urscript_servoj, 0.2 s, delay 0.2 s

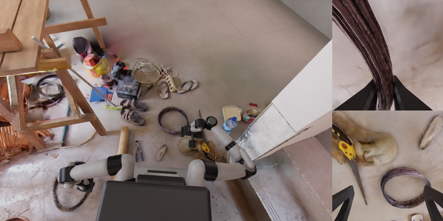R joints -35 67 -31 -125 -21 -51 -90, 360 -178 338, 1 1 -100, 4 100 1, 89. L joints -16 88 -81 -82 67 10 -9, 41 511 48, -9 1 -100, -14 -99 0, 19. Camera -107 -7 1415, 52 0 -85, 4 -100 3
servoj([-0.6039, 1.1647, -0.5386, -2.1862, -0.3611, -0.8910, -1.5770]) # right
rq_move(2) # right
servoj([-0.2839, 1.5412, -1.4189, -1.4370, 1.1709, 0.1827, -0.1605]) # left
rq_move(202) # left

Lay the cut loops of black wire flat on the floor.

servoj([-0.2655, 1.5123, -1.4016, -1.4046, 1.1724, 0.1752, -0.1644]) # left
rq_move(255) # left
